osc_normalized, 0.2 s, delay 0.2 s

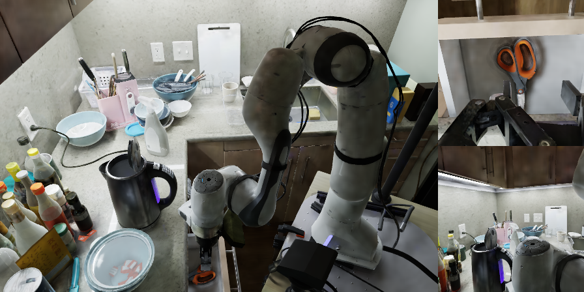R 324 297 159, 5 3 -100, -54 84 0, 60. Camera 51 690 984, 39 -68 -62, -87 -49 0

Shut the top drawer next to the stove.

[0.000, -0.001, -0.002, 0.000, 0.000, 0.000, -0.39]
